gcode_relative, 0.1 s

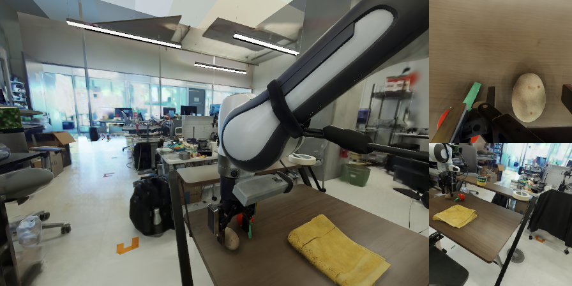R 669 281 34, -3 -1 -100, -16 99 -1, 76. Camera 361 478 340, 90 -39 -18, -40 -92 3

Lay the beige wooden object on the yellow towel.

G91 G1 X0.2 Y0.3 Z-1.4 A-0.1 B-0.2 C-0.1 S76.4
